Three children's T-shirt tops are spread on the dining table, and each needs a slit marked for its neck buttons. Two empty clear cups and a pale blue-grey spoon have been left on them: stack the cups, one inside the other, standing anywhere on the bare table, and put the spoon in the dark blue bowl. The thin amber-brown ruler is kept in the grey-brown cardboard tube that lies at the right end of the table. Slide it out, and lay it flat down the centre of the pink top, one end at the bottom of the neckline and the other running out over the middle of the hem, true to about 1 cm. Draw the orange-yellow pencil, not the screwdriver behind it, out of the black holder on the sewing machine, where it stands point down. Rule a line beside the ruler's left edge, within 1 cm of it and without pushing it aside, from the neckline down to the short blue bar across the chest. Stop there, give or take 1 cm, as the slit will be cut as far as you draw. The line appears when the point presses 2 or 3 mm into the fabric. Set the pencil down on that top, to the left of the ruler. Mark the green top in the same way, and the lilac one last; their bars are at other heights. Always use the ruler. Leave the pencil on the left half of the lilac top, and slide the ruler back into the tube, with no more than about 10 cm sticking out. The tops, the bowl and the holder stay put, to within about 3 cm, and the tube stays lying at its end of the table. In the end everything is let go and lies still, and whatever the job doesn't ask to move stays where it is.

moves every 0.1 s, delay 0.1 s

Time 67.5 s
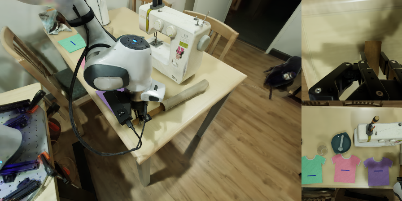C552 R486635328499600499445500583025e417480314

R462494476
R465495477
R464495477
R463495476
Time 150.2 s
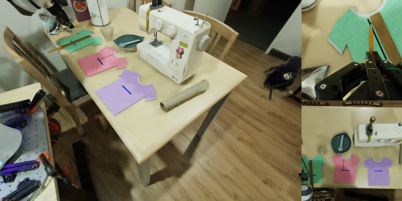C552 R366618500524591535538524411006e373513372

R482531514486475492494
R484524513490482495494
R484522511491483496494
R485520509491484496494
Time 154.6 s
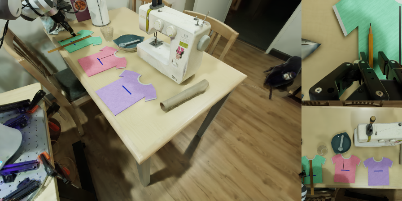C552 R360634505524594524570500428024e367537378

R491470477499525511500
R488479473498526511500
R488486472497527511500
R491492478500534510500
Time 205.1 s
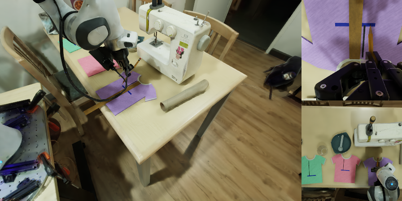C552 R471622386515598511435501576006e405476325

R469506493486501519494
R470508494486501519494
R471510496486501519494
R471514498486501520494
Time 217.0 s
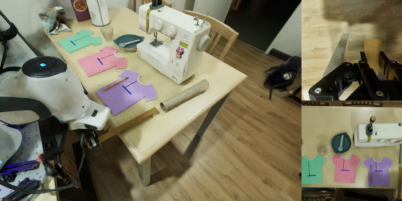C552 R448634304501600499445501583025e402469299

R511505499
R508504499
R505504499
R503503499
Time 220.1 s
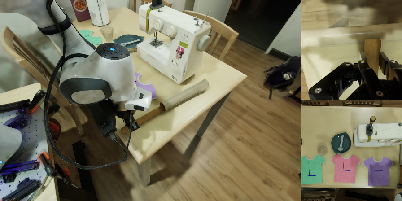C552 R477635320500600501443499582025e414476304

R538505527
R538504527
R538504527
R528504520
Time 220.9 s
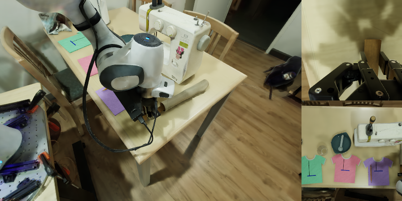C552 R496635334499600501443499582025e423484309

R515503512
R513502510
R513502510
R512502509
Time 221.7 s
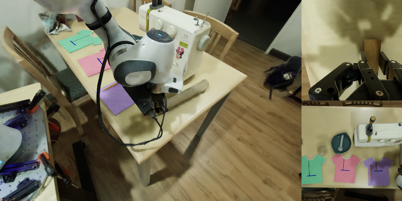C552 R503635338499600501443499582025e426488311

R507502506
R504502504
R503502503
R502502502
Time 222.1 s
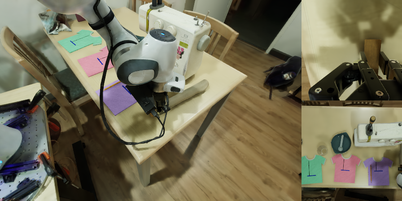C552 R505636340499600501443499582025e427489311

R502501502
hold
R501500498
R501500497
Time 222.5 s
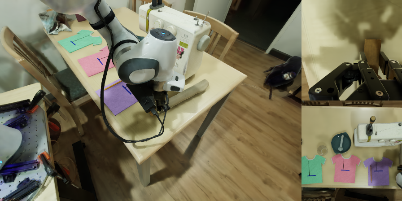C552 R505636341499600501445499584025e427489312

R500500497
R500500498
hold
hold
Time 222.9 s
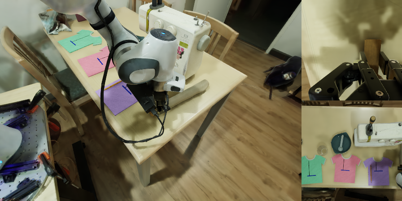C552 R505636340499600500445499584025e427489312

hold
hold
hold
hold
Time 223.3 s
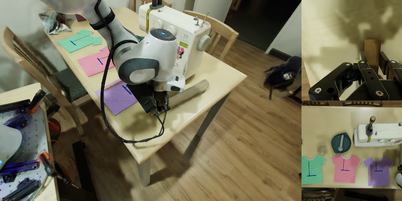C552 R505636340499600500445500584025e427489312

hold
R500500499500500499521
R500500499500500500521
R500500499500500500521
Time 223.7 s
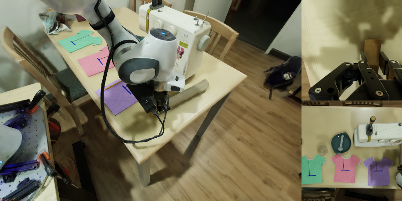C552 R505636340499600500445500583025e427489312

R500500500500500500514
R500500500500500500505
hold
hold
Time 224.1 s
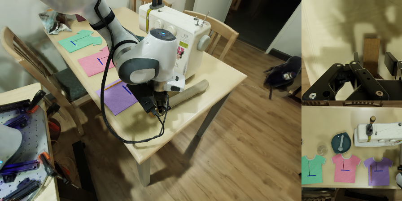C552 R505636340499600500445500583046e426489312

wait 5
R499493499
R498486499
R491473494
R484461490
R470453481
R458449474
R449449469
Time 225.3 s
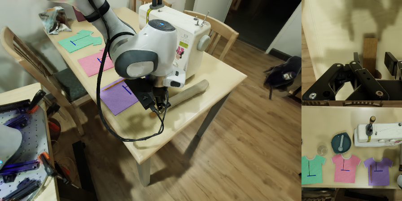C552 R503628338500600499445501584046e422484311

R445450467
R443451468
R442452469
R455464479502498500500
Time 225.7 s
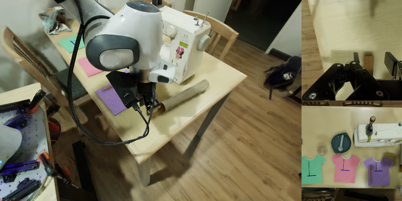C552 R492616329500600498446502584046e408473306

R468476488502498500500
R479487496502498500500
R487495499503498501500
R491498501503498501500
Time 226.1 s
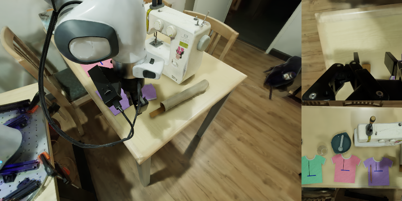C552 R484609325501600497446502584046e398467304

R493498501503498501500
R495497501
R496496500
R498496500
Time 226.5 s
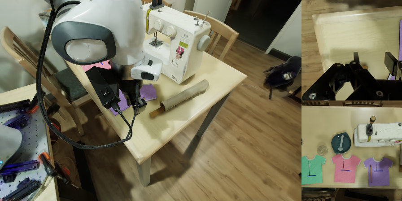C552 R483609325499600500445500583046e397467303

R499498500
hold
hold
hold
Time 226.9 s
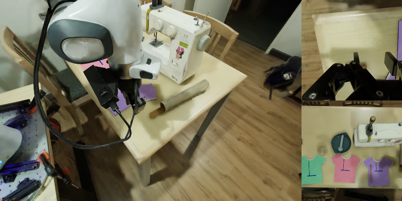C552 R482608325500600500444500583046e396466303

hold
hold
hold
hold
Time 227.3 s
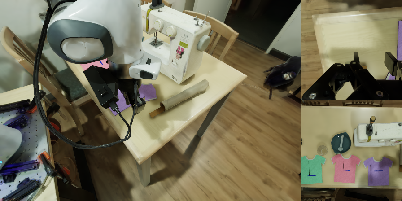C552 R482608325500600500444500583046e396466303

hold
hold
hold
hold
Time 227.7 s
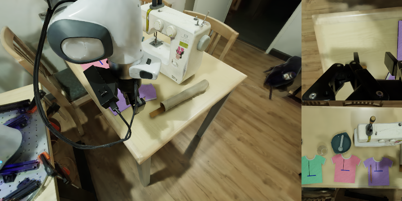C552 R482608325500600500444500583046e396466303

hold
hold
hold
hold
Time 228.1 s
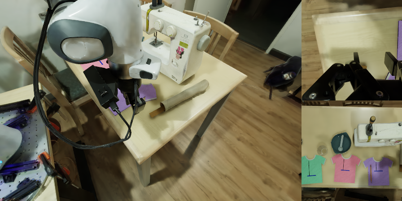C552 R482608325500600500444500583046e396466303

done
